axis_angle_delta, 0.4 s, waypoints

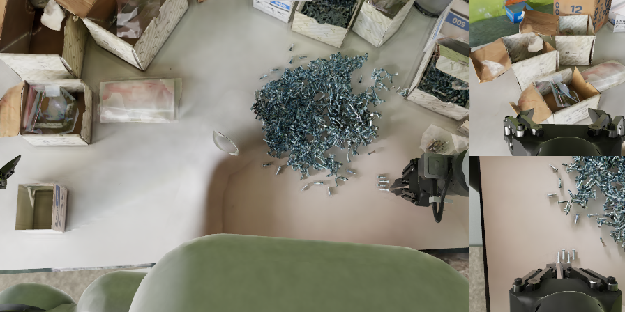R 280 -329 36, 0 19 -98, 100 2 0, 10. L 288 464 145, 75 -28 -61, -37 -93 -3, 89. Camera 107 -3 1021, 22 2 -98, 7 -100 0

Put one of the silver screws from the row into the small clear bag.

right position: 0.3 1.1 -1.5; rotation: -0.17 0.09 -0.98 0.4; gripper: 0.9
